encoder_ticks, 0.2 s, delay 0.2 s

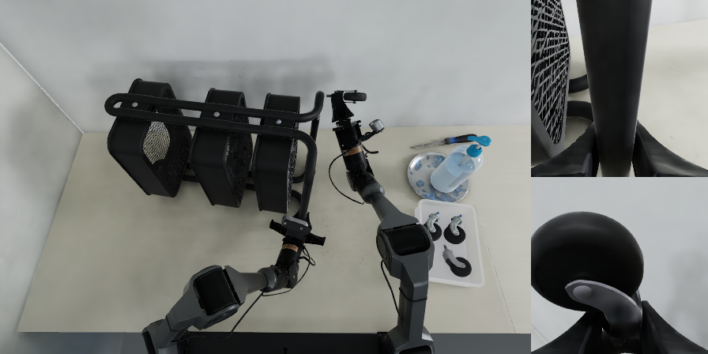R joints 11 126 -87 -8 -69 81, 587 -152 352, 79 31 54, 59 -12 -80, 28. L joints -64 123 -61 -60 -50 31, 358 -70 82, 88 -29 -37, -33 -94 -3, 22. Camera 12 4 1034, 45 4 -89, 1 -100 -4
2171,3478,1054,1961,1266,2972,28,1318,3447,1354,1370,1483,2406,22

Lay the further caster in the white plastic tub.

2161,3342,1193,1974,1394,2857,0,1318,3447,1354,1370,1483,2406,0
